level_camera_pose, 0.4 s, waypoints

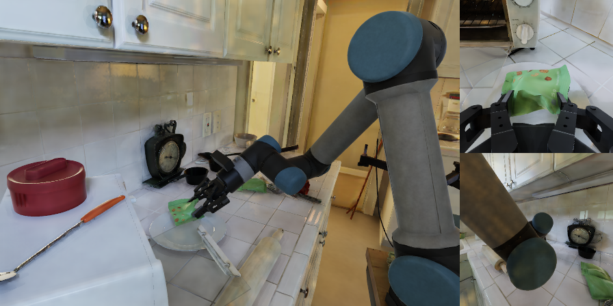R -78 398 709, -73 57 -37, -45 0 89, 51. Camera 469, 2 31 95, 100 -6 0
R480600427427557463455500589051

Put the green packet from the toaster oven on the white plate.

R481606427427557464455500590011
